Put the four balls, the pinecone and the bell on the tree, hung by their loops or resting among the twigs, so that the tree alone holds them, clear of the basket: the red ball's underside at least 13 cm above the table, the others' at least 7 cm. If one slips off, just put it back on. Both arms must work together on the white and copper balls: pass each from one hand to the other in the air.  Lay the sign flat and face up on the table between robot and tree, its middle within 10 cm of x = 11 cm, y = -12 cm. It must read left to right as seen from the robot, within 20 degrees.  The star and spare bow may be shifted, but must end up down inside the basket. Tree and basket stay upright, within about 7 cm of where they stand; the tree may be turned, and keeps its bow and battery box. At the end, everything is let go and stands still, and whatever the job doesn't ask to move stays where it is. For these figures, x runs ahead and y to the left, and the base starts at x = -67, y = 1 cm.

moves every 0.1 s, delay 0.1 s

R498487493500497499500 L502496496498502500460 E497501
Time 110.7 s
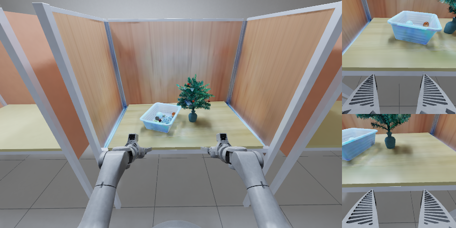C530 R563659413499562578600502500119e552602265 L452658414503564577600497499118e438602267 E500530

R497474485501494499500 L504492492496504501460
R498476483501494499500 L503489494497504501461
R498478481500494499500 L504488494496504500485
R496474480500493499500 L505488491495505500494
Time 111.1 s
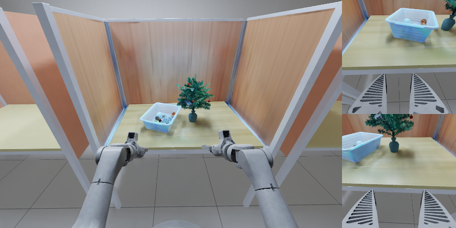C530 R562649409494561579600501506119e556603261 L452656411505568574600497495062e436601268 E500530

R496471479501492499500 L505485491496506501500
R498482485501495499500 L503489495497504501500
R500482486500495498500 L503490495497504501500
R497476482500494499500 L506488492496505500500
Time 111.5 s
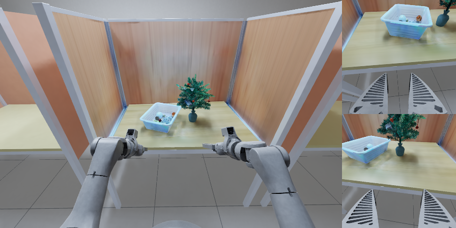C530 R560639402488560579599500516119e563604258 L454653407509572569599498489058e432599271 E500530

R499470480501493499500 L505486491495505501500
R499482486500495499500 L503489495497504501500
R499481486500495498500 L501489494496504501500
R496474482501493499500 L499488491495504502500e440463518
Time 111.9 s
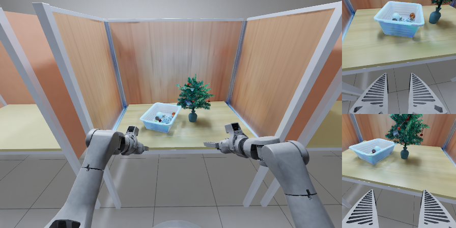C530 R559629396482560578597498524119e570604256 L458649404514575565598496483058e426596275 E500530

R498469481501493499500 L494486488493505503500e439456522
R499482486500495499500 L490487489494504503500e452461519
R499481487501495498500 L488485489494504504500e459461519
R497473483501494499500 L489484491495504504500e467462518
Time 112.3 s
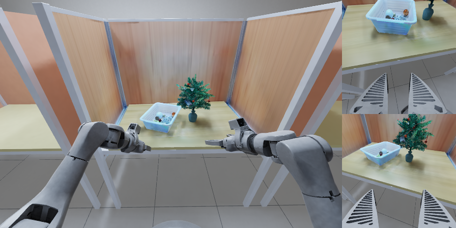C530 R558619390476559577595496532119e578603256 L461646400519579558597495476058e411586280 E500530

R498471479500493498500e566477503 L490483495496504503500
R503482486499496496500e554478505 L492488499498502502500
R504477484500495496500e549476505 L497489497497503502500e487477512
R504469483501494497500 L502489491495505501500e485470515
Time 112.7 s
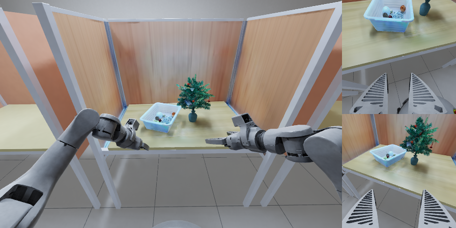C530 R556610384470558575592496539119e594597256 L460641396520583552596495471058e403575286 E500530

R501468482501493497500 L494483496496504502500
R500481488501495497500 L495487500498502502500
R501481489501495497500 L497489498498503502500
R497474483501493499500e525479499 L501489492496504501500e490471511
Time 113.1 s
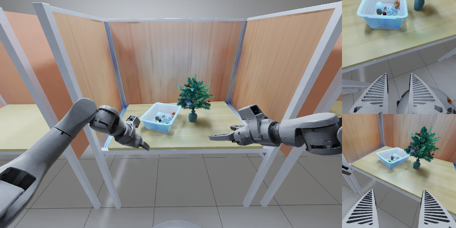C530 R556599378466558574588493547119e606589257 L461637393522586546594495465058e399566291 E500530

R497470481501493498500 L499485493496504501500
R497483486500495498500 L494485501498502501500
R499482487501495498500e520479496 L498488497497503501500e494474510
R497473483501494499500e524473495 L501488493496505501500e494468512
